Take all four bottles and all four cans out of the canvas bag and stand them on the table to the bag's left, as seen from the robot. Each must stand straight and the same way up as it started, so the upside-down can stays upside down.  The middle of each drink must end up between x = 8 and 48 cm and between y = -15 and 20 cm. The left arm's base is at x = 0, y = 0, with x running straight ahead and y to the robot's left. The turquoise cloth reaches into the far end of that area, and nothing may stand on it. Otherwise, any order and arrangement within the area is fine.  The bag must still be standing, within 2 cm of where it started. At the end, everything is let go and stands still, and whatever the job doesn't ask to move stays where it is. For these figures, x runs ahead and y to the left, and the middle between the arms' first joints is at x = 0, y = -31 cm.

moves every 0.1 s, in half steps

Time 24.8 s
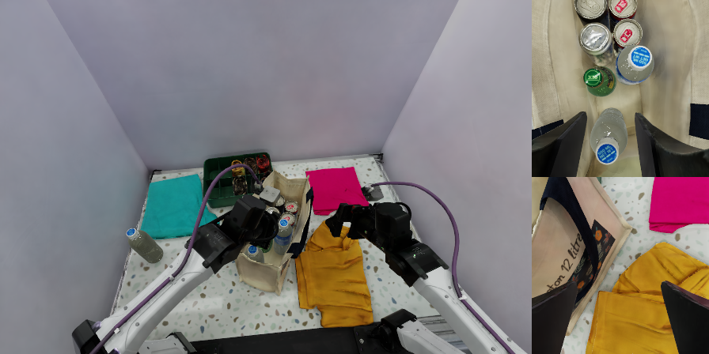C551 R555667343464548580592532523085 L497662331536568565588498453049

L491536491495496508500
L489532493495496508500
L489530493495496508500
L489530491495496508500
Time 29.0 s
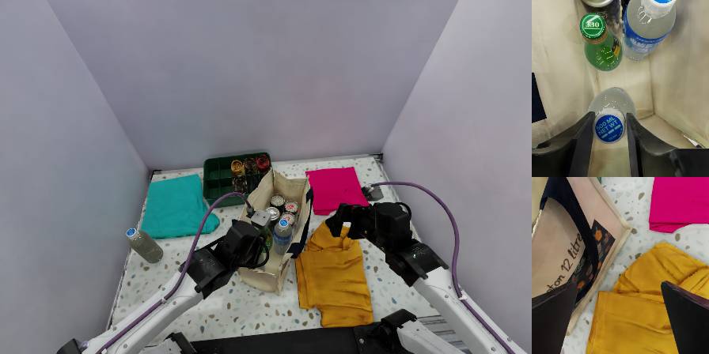C551 R555667343464548580592532523085 L490675322532570564589500455031

L504498504502500498470
L504498504502500498470
L512468517511500491470
L523440530522500482490
L521392530522500482490
L521344528520500484490
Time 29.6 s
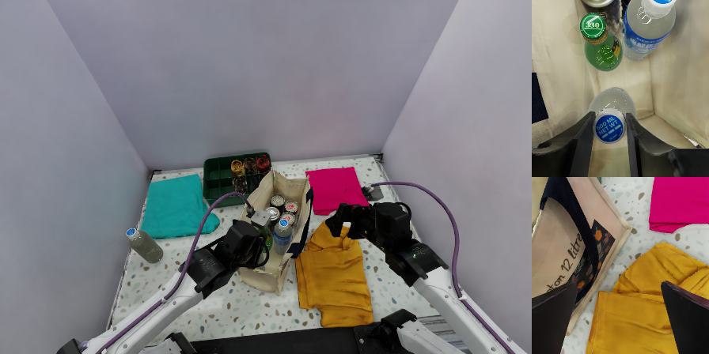C551 R555667343464548580592532523085 L490674322532570564589500455030

L521346528520500484490
L523322528522500482490
L516328520517500486490
L513322511511504493490
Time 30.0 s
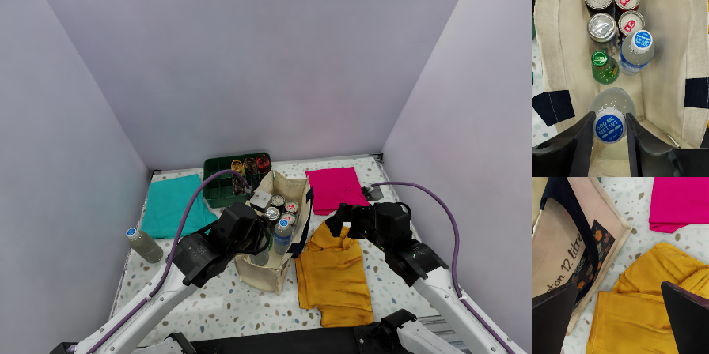C551 R555667343464548580592532523085 L492653325534566567590499455030

L511358509511506493490
L512356505511510491490
L514356499509520495490
L520334500508528497490
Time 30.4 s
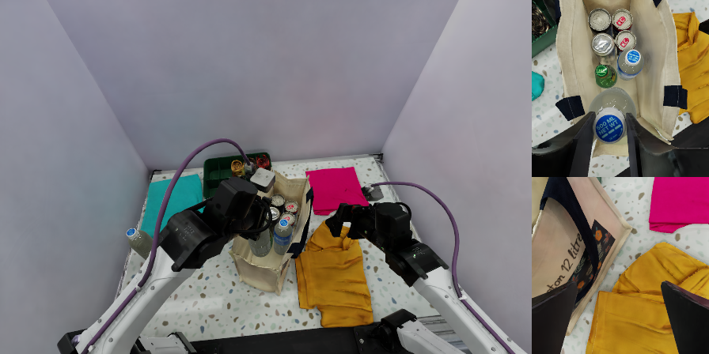C551 R555667343464548580592532523085 L495634326537566566588499452030

L521318490523536486490
L505324472532538481490
L481346452536536479490
L471358443540534478490
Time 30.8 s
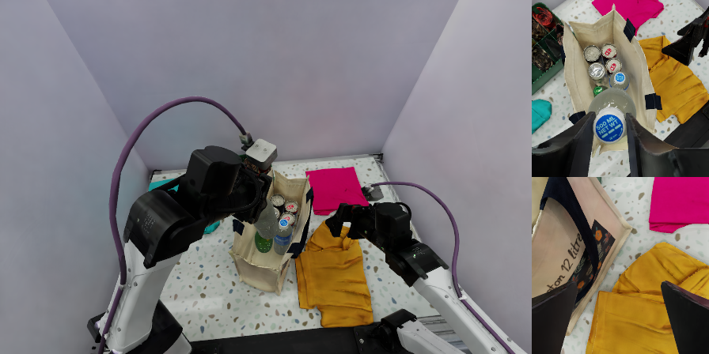C551 R555667343464548580592532523085 L496611325550555567581498441030

L464378454541528476490
L462382460541524474490
L444390473539510476490
L433398482538498478490
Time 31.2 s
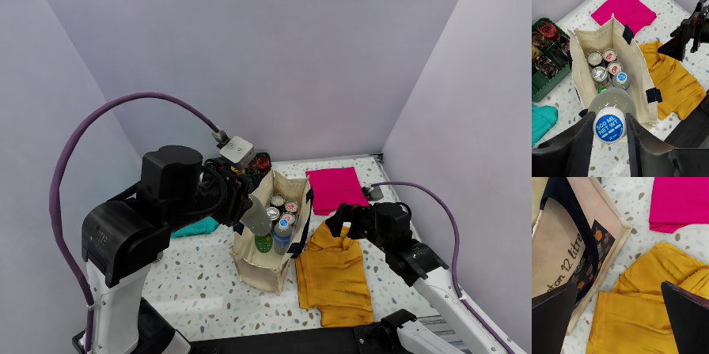C551 R555667343464548580592532523085 L488604321555549568578498438030

L425410491534488483490
L420422496532484485490
L419428504529480489490
L419432508529478491490
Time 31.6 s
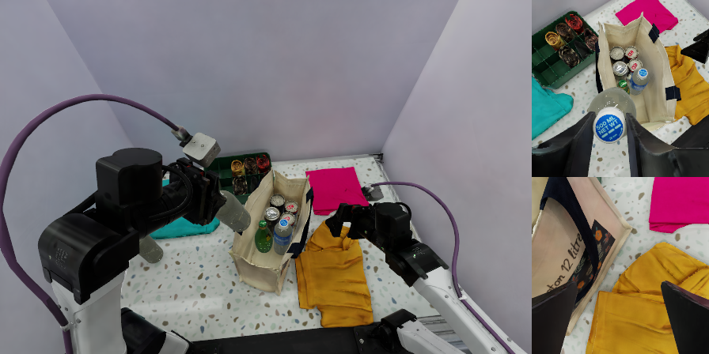C551 R555667343464548580592532523085 L473602322544548576587499450030

L421432506529480491490
L421430504531480491490
L423432505531480493490
L429434503530482497490
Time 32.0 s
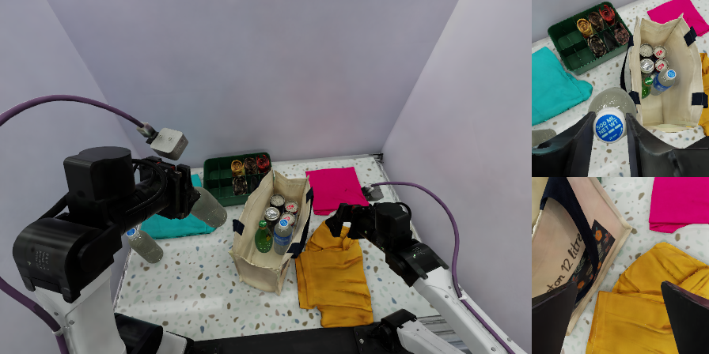C551 R555667343464548580592532523085 L458603325529549582594499467030

L441448512524486498490
L448462523518488500490
L458480540512490501490
L467498553506492503490
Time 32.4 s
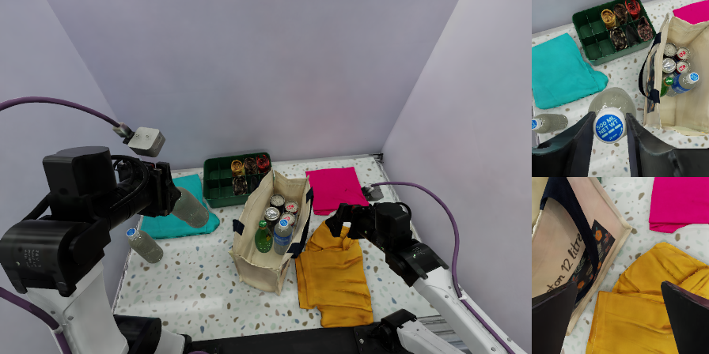C551 R555667343464548580592532523085 L448605327518552583598499479030

L474510560502494504490
L474516564500494504490
L470518565502492504490
L462524565504490504490
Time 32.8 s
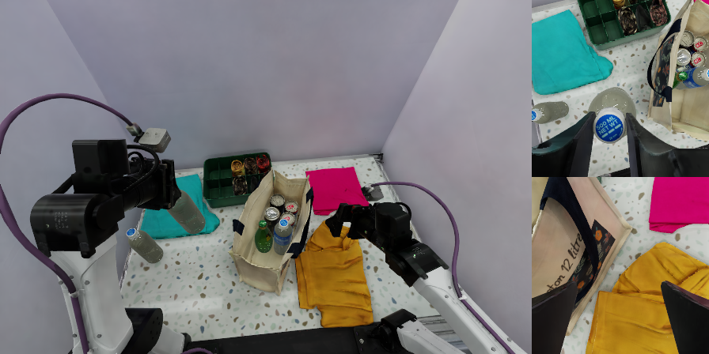C551 R555667343464548580592532523085 L444613332514562577599498484030

L454524556510490505490
L451516550520488506490
L448498539534488505490
L447484531544488506490
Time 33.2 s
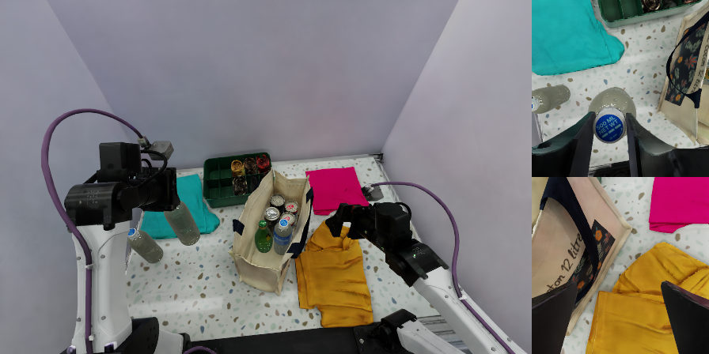C551 R555667343464548580592532523085 L437631337506574567600498493030

L445478533546488506490
L444482539546490506490
L445488547541490508490
L443496549539490508490
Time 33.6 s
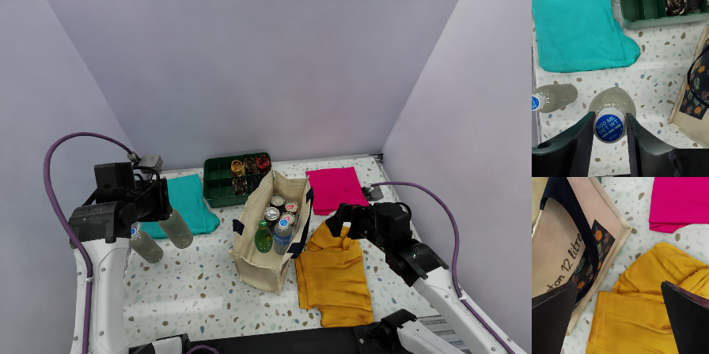C551 R555667343464548580592532523085 L429640337499571570600498503030

L445494549539490508490
L443490547539490510490
L443486545541490510490
L443484547541490512490
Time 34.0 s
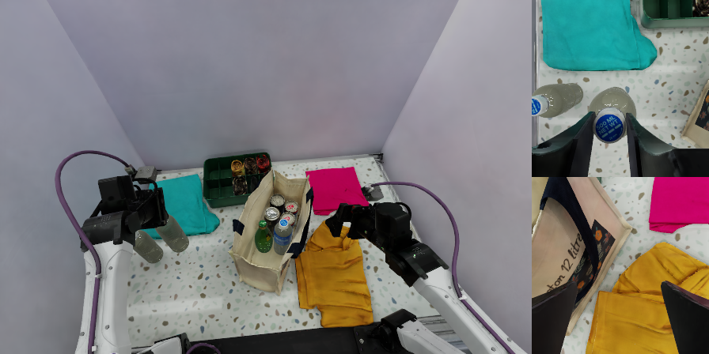C551 R555667343464548580592532523085 L421653339493571570599498511030

L445488545541492512490
L449492545539494512490
L460496544539498514490
L470496543537502514490
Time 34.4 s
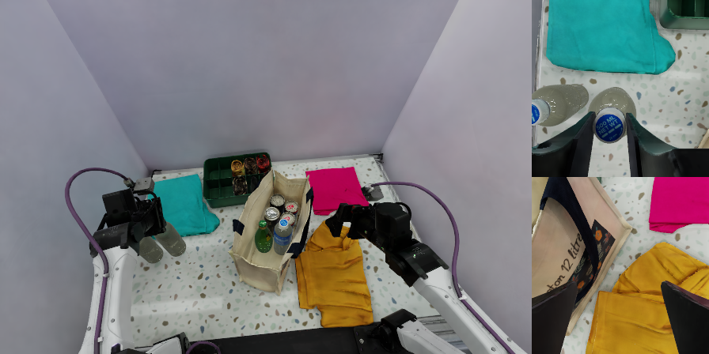C551 R555667343464548580592532523085 L414668339488571570598499518030

L480468542539506514490
L482450542539506514490
L484438545539506514490
L488446539535506511490
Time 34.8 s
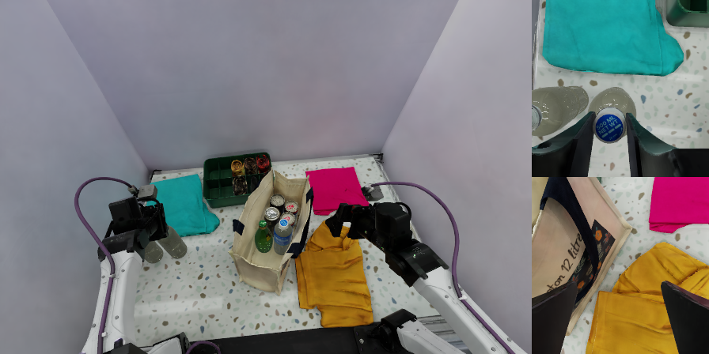C551 R555667343464548580592532523085 L413674340487569571598499519030

L491456529525506508490
L492456525523506508490
L494456522520506506490
L494460520518506506490
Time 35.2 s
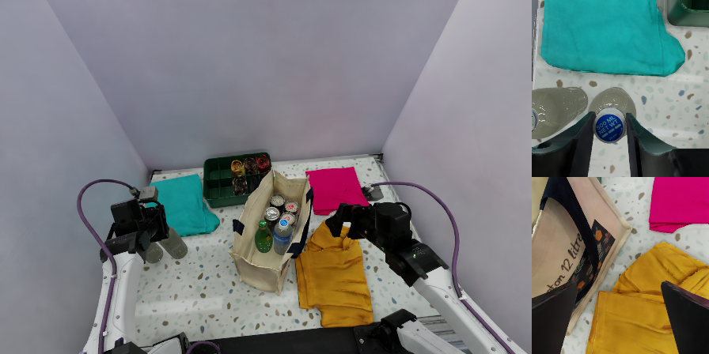C551 R555667343464548580592532523085 L413676340487569571598499519030

L494466516516506506490
L497472514512506503490
L497476510510506503490
L497482508508506503490
L497486506506506503490
L497488506506506503490
L500488504504506500490
L500488504506506501490
L500488504506506501490
L500488504506506501490
L500488504504506500490
L500488504504506500490
L500488504504504502490
L499490506504504502490
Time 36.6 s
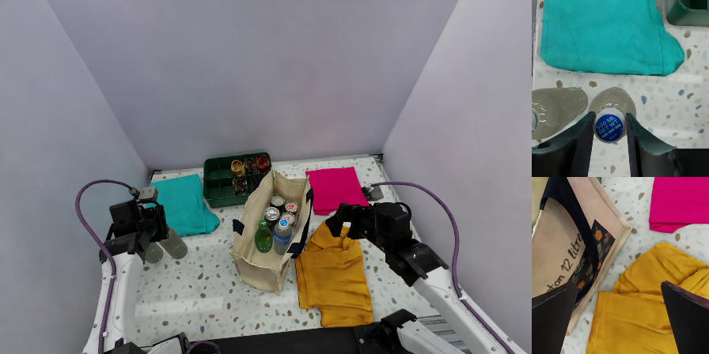C551 R555667343464548580592532523085 L413676340488569571598499518030

L499490506
L500490504
L498490504
L498490504
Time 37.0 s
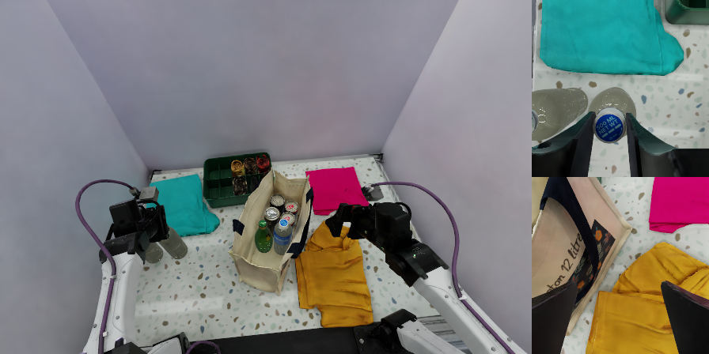C551 R555667343464548580592532523085 L413676340489569571599499516030

L498490504
L498490504
L498490504504500500520
L498490504504500500520
L498490504504500500519
hold
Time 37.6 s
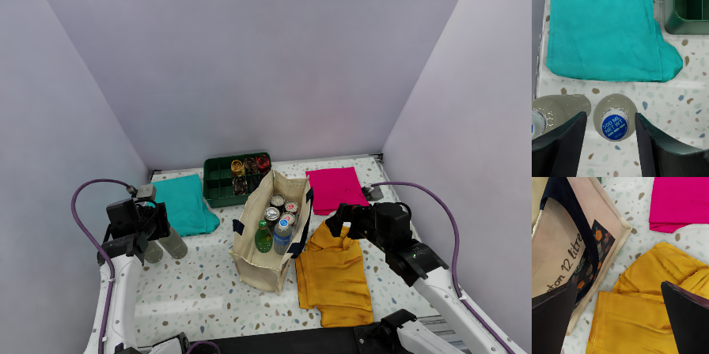C551 R555667343464548580592532523085 L412672341487565575599500516049

L509478489492500497500
L512450481490500497500
L534434479492506497500
L559446476488512495500
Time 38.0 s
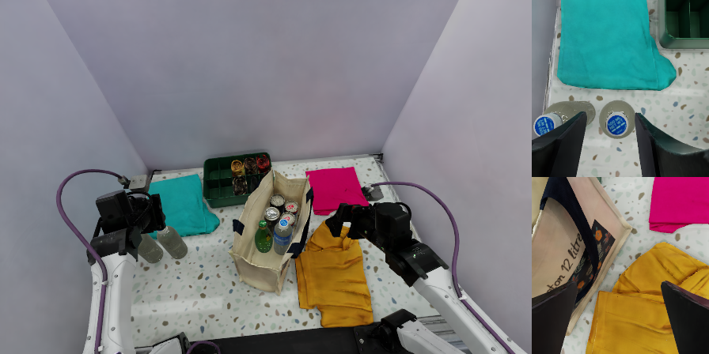C551 R555667343464548580592532523085 L413660342487561578599501515049

L585484470482520494500
L597504473480522494500
L595510475482522494500
L590508479484518496500
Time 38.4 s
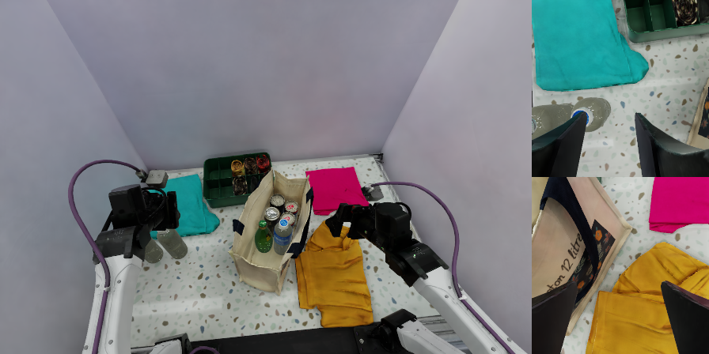C551 R555667343464548580592532523085 L428655342500562578600501500049

L586500482488516497500
L586498484490516497500
L584498486490514497500
L582498486490514499500
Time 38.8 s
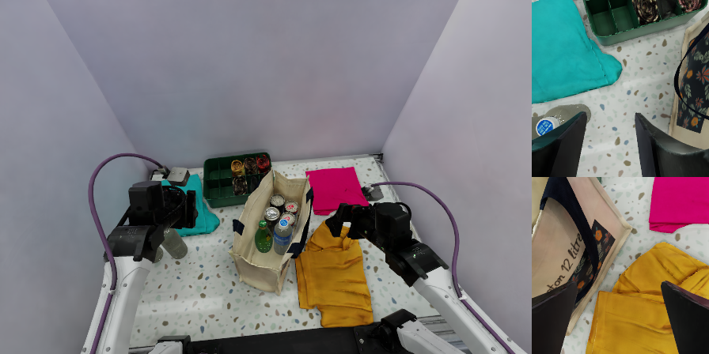C551 R555667343464548580592532523085 L443651342511561578599501485049

L582498488490514499500
L579500490488514499500
L579508494486514501500
L579514496484514500500
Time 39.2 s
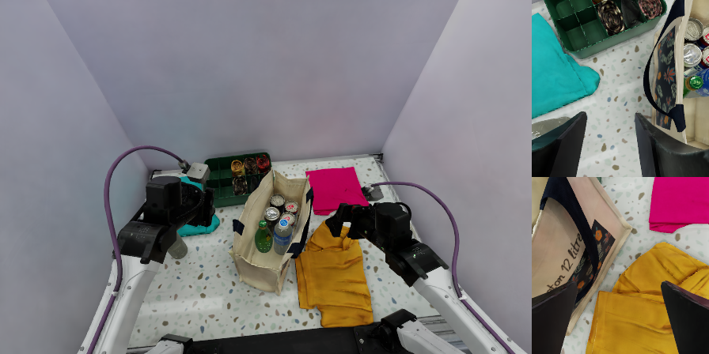C551 R555667343464548580592532523085 L457646341522559578596501472049

L581520494484514502500
L579520494486514503500
L581522494488514503500
L581526496488514503500
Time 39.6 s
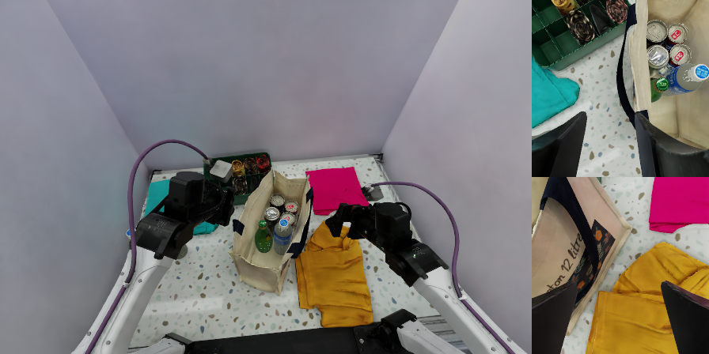C551 R555667343464548580592532523085 L470644341531559575592500462049

L580528500488514503500
L582528502490516503500
L584526504492516501500
L588522504494516501500
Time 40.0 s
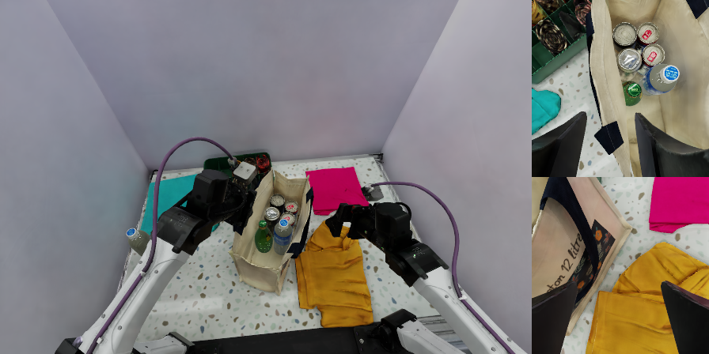C551 R555667343464548580592532523085 L485646341541560568586500449049

L590518507496518502500
L592516509496518500500
L592520509496518500500
L592526509496520502500
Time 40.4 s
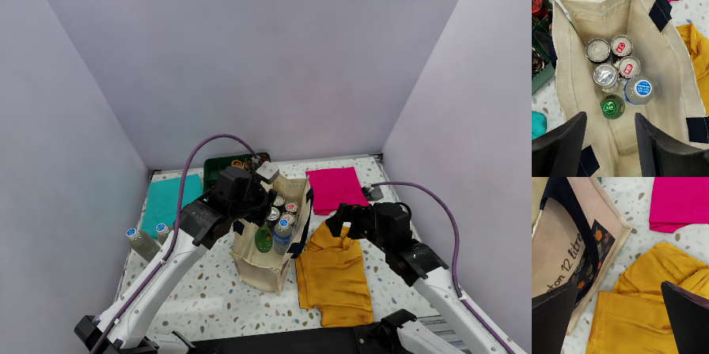C551 R555667343464548580592532523085 L499646342548559564580500440049

L588542506496520502500
L582556504496518502500
L556552501496512502500
L540566500496508504500
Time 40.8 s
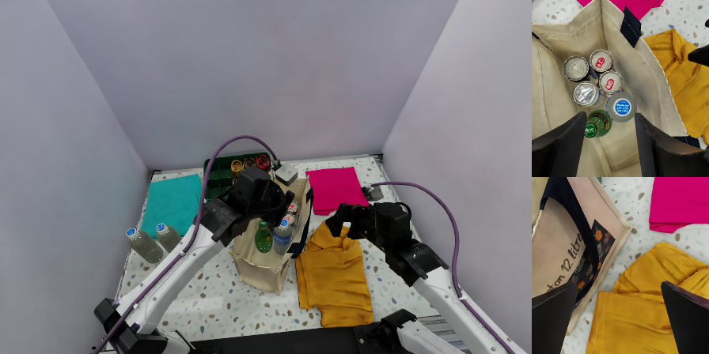C551 R555667343464548580592532523085 L510648343555557561575500433049

L526578499493506505500
L522588498493506507500
L520576496493504505500
L518564496496504504500
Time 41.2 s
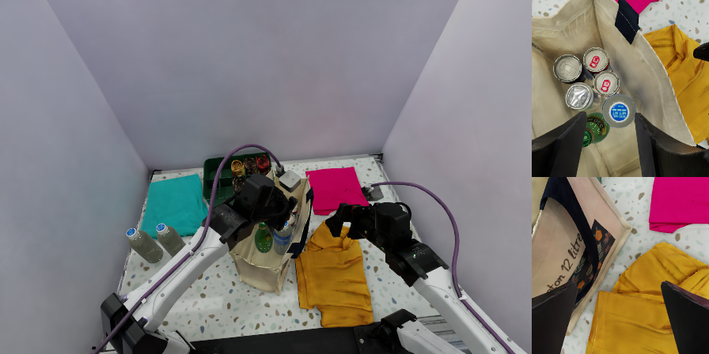C551 R555667343464548580592532523085 L512655343555558560574500432049

L515558495496502504500
L511556495493502505500
L509554493493502505500
L507552493493502505500
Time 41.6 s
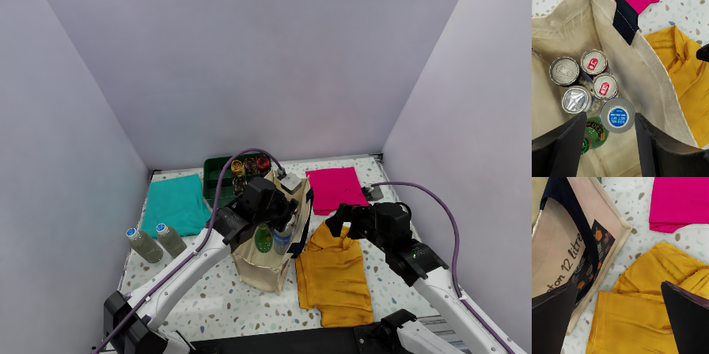C551 R555667343464548580592532523085 L513658344556557560573500432049

L507558491493502505500
L505556488491502507500
L505548488493502505500
L505542488493502505500
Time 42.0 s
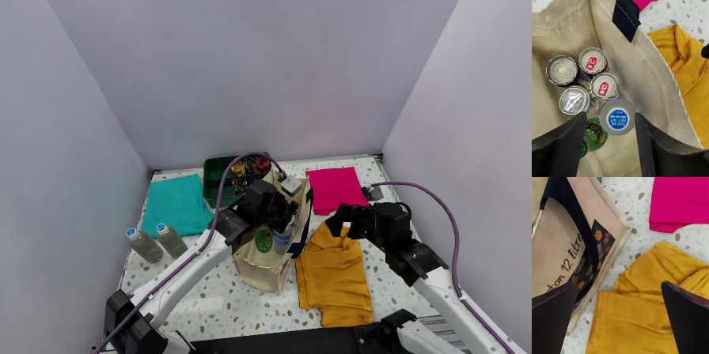C551 R555667343464548580592532523085 L513661344556557560573500432049

L503542488493502507500
L503538486491502507500
L503536486491502507500
L501538486491502507500
L501538486491502507500
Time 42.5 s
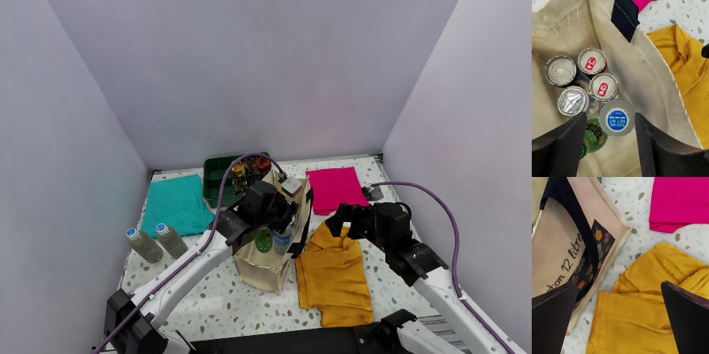C551 R555667343464548580592532523085 L514661344556557560573500432049

L501536488491502507500
L499530492493500505500
L498520496496500504500
L496516498
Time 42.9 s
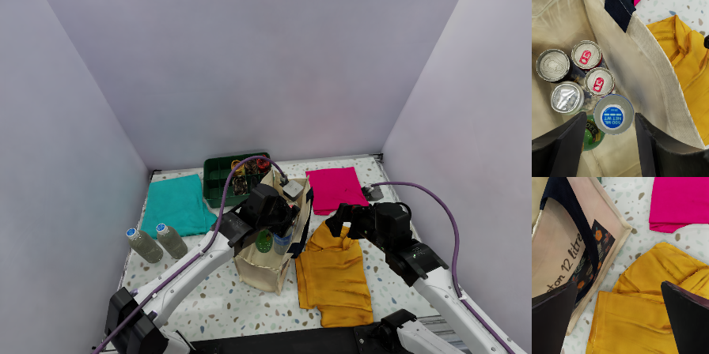C551 R555667343464548580592532523085 L514665343556559558572500431049

L498508500
hold
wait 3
L502514502
L504524504
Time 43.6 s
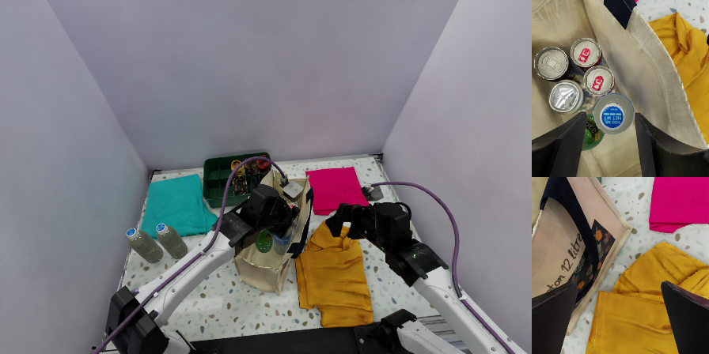C551 R555667343464548580592532523085 L514667342555561557572499431049

L505530507
L509520509
L511508511
L513502513507498495500
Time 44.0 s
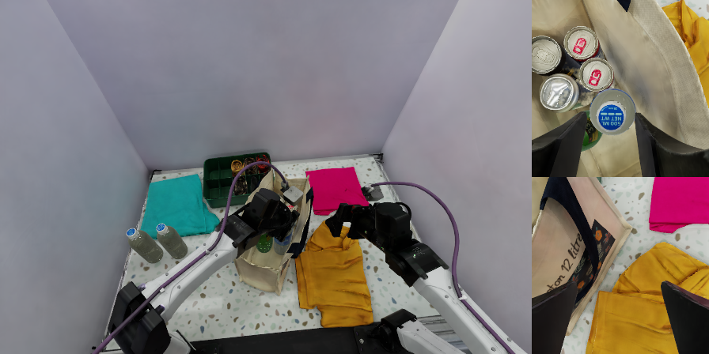C551 R555667343464548580592532523085 L514672342554563556572499431049

L513502513507498495500
L513506513504498496500
L511504511504498496500
L509500511504498496500
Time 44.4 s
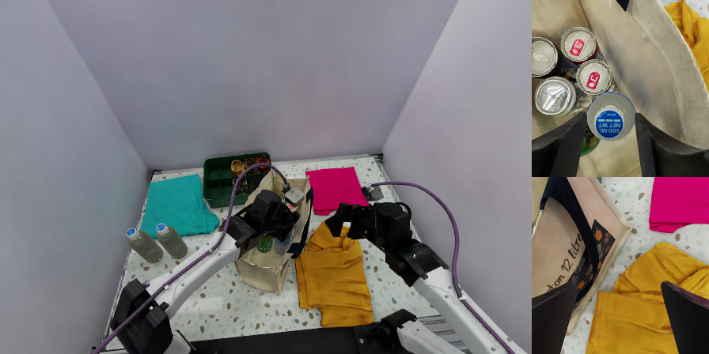C551 R555667343464548580592532523085 L515675343554563556572499431049

L509498509507498495500
L507494509507498495500
L507494509504498496500
L507488509504498496500
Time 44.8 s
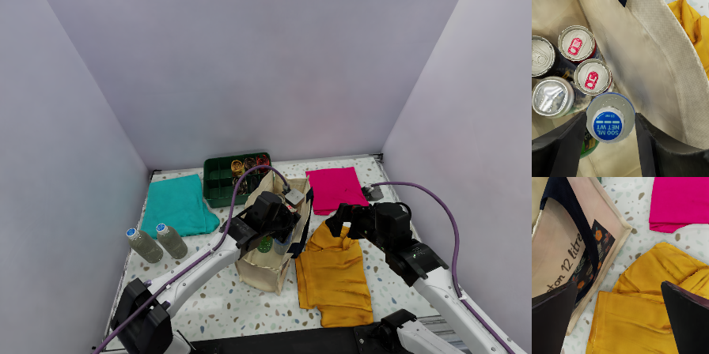C551 R555667343464548580592532523085 L515676343555563556572499431049

L507486509504498496500
L507484509505498494500
L505484509507498495500
L505484509507498495500
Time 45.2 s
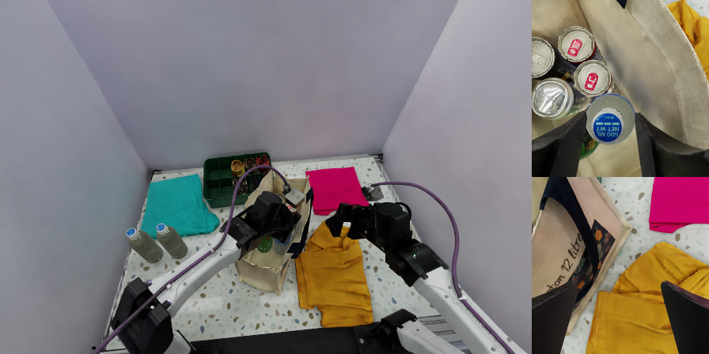C551 R555667343464548580592532523085 L515676343555562556572499430049

L503486508504498496500
L502490504
L500492502
L500492502
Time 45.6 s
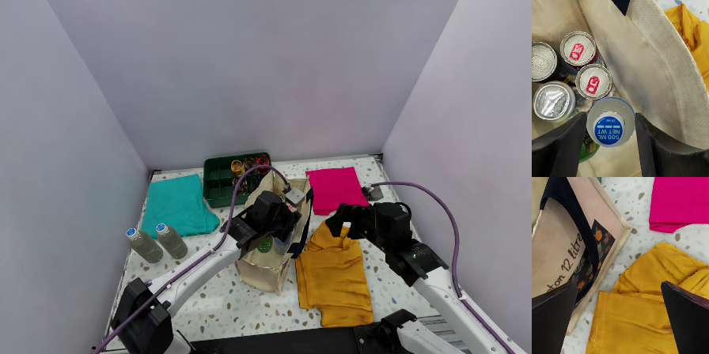C551 R555667343464548580592532523085 L516675343555561557572500431049

L500492502
L500492502
L502492500
L502494500
L502492502
L500494500
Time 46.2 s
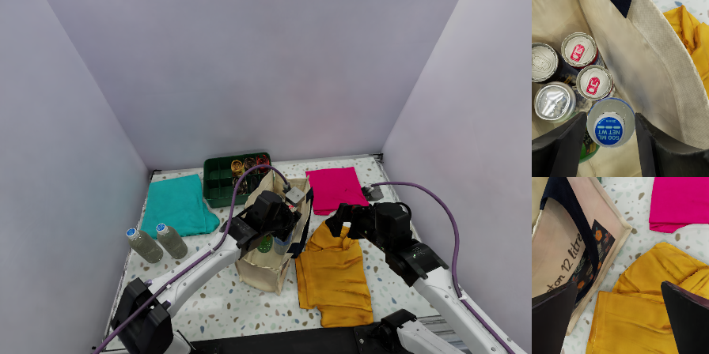C551 R555667343464548580592532523085 L516675344555561557572499431049

hold
hold
hold
L498502498500500500490
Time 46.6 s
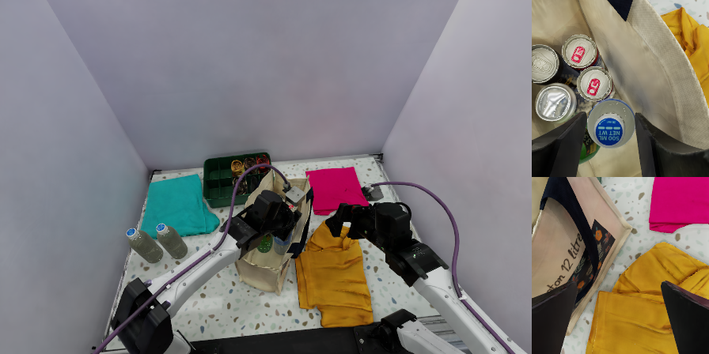C551 R555667343464548580592532523085 L516674344555560558572499431049

L498502498500500500490
L498502498500500500460
L498502498500500500460
L498504498500500500471
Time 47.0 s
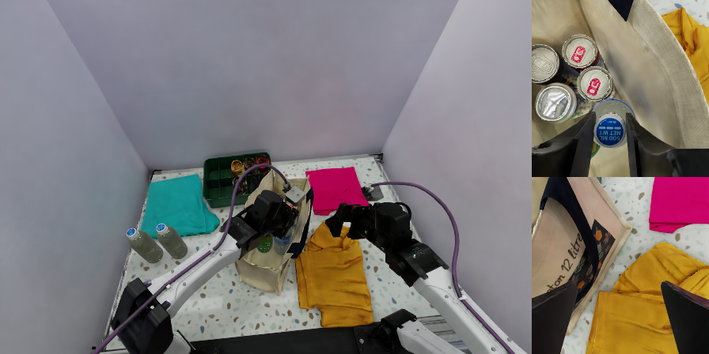C551 R555667343464548580592532523085 L516674344555560558573499431029

L500504498500502500471
L509470509509502493471
L516434522520502484490
L516388522522502482490
L516342522524500482490
L516342520524500482490
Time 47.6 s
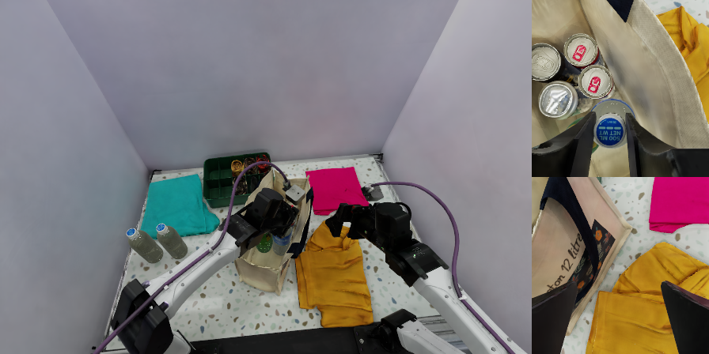C551 R555667343464548580592532523085 L516670344555561557573499431029

L520358524526500480490
L514352517522502482490
L509328511520502484490
L511332513520502484490
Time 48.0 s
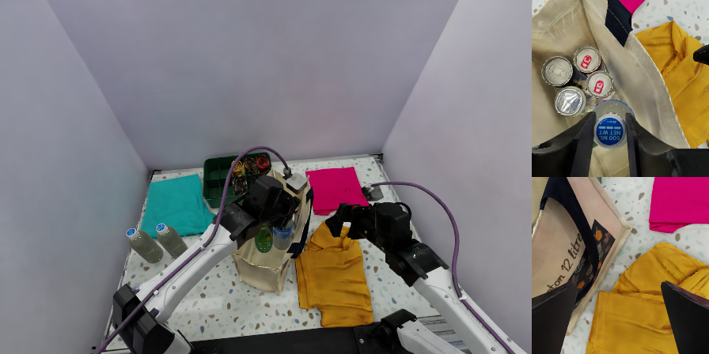C551 R555667343464548580592532523085 L516659344555561558573499431029

L511316515524502482490
L505330509517502486490
L498322500513502489490
L500356502515502487490
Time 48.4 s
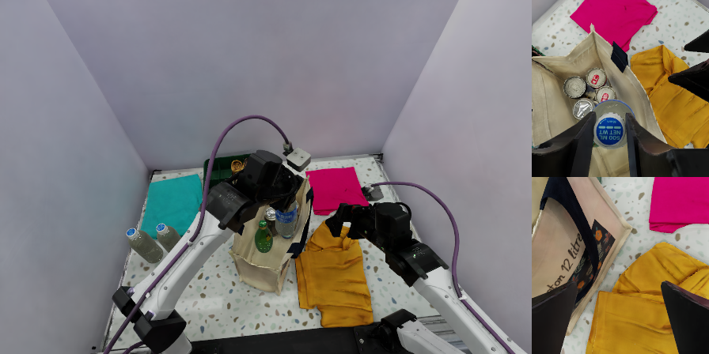C551 R555667343464548580592532523085 L516633345558554561573500432029

L493354491515504487490
L476364474518504484490
L467350465524506480490
L456340452533506471490
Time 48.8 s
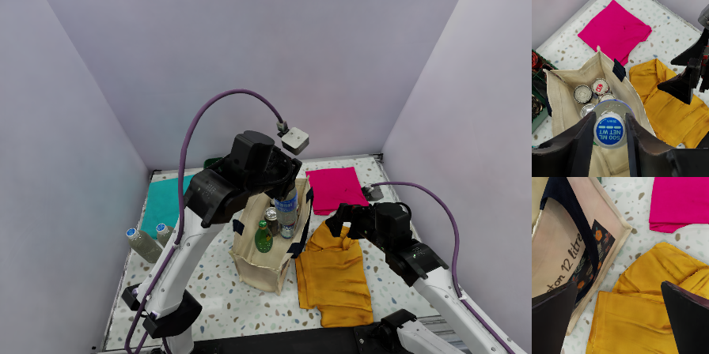C551 R555667343464548580592532523085 L514616342560549563573500431029

L447330445539508466490
L463362464535506469490
L457362464537502469490
L453358463539500470490
